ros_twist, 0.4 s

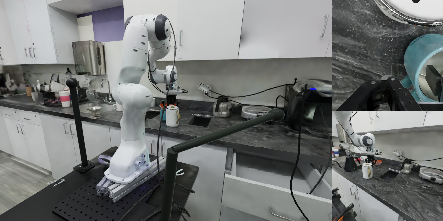R 518 21 69, -5 -2 -100, -45 89 0, 41. Camera -553 -419 389, 88 39 -26, 41 -91 0

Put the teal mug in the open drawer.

twist: {linear: {x: -0.001, y: 0.000, z: 0.002}, angular: {x: 0.01, y: 0.00, z: -0.01}}
gripper: {position: 0.000}
